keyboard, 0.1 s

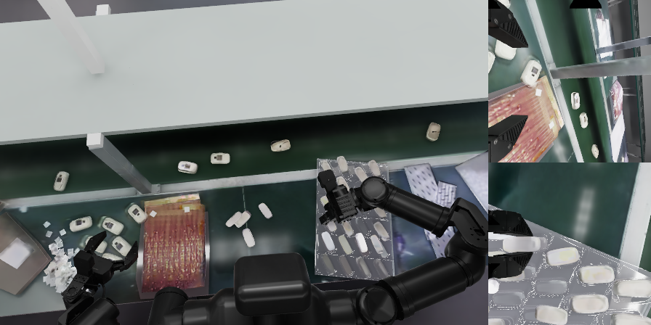R 306 1211 222, 2 100 -6, 95 0 31, 27. L -421 1139 158, 23 56 80, 96 3 -29, 108. Camera 1265, -1 94 35, 100 1 0

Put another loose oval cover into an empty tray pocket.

R> f5 s1 x11
